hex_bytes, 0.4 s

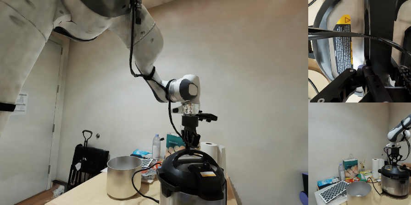R 169 173 583, 1 100 2, 20 2 -98, 31. Camera 484, 0 -7 100, 100 -4 0

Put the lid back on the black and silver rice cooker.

8008037C2800800800576
